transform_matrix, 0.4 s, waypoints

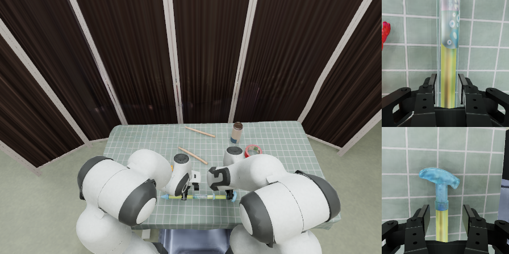R 292 -175 81, -21 -1 -98, -98 0 21, 40. L 292 59 53, -13 0 -99, -99 -1 13, 25. Camera -116 -9 1147, 63 3 -77, 1 -100 -3
right matrix: 0.005 -0.978 -0.210 0.292 -1.000 -0.004 -0.006 -0.175 0.005 0.210 -0.978 0.081; gripper: 0.040
left matrix: 0.008 -0.991 -0.134 0.292 -1.000 -0.008 -0.001 0.059 0.000 0.134 -0.991 0.053; gripper: 0.025

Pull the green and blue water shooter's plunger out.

right matrix: 0.007 -0.978 -0.210 0.292 -1.000 -0.005 -0.008 -0.176 0.007 0.210 -0.978 0.056
left matrix: 0.006 -0.991 -0.134 0.292 -1.000 -0.007 0.000 0.059 -0.001 0.134 -0.991 0.053; gripper: 0.000
